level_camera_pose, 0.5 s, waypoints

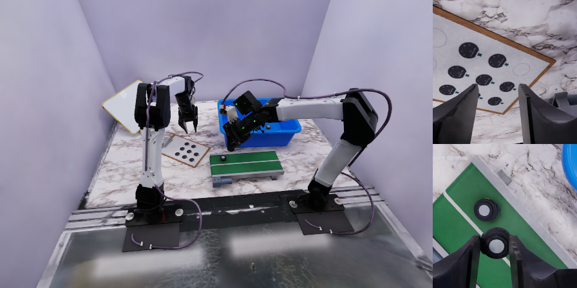R 64 583 621, -58 77 28, 58 14 80, 29. L -120 622 772, 13 98 14, 99 -14 7, 39. Camera 710, 0 68 73, 100 0 0
R516646405442577528558514580029 L470655443513598514599486507039

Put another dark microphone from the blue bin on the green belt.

R518656406454583532558500582015 L463662441500600499597500525040
